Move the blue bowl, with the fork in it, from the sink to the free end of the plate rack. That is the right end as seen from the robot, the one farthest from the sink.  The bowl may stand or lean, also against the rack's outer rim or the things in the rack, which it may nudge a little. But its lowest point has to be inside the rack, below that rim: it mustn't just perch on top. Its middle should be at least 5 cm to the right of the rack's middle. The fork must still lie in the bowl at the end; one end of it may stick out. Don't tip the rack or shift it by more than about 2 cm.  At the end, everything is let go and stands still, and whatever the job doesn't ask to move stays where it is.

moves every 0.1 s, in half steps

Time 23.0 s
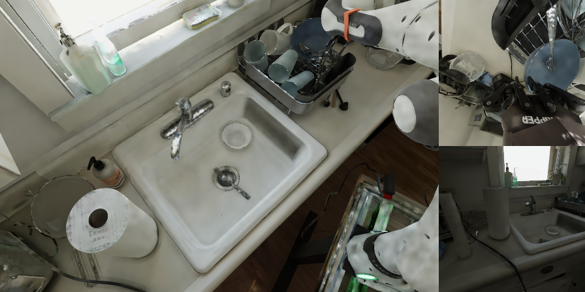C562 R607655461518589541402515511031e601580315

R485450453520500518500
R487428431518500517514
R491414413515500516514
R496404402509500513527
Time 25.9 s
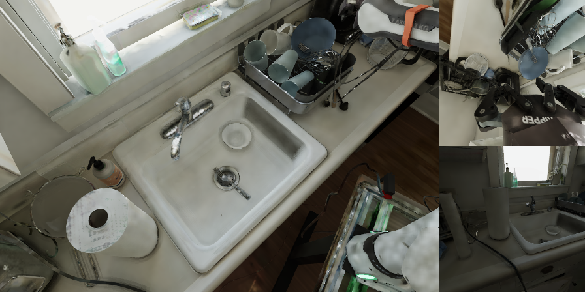C562 R605628440508585553401502512071e616563288

hold
hold
hold
hold
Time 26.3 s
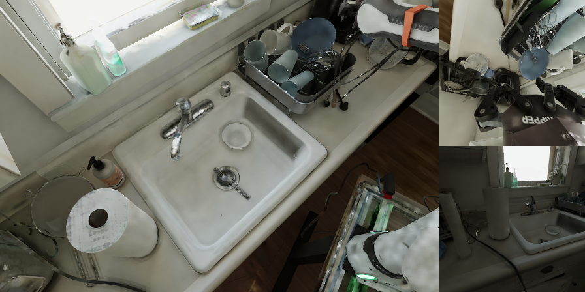C562 R605628440508585553401502512071e616563288

hold
hold
hold
hold
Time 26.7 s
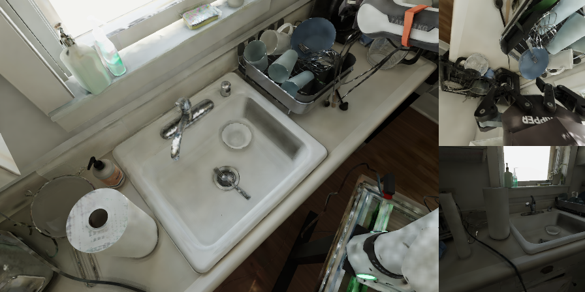C562 R605628440508585553401502512071e616563288

done
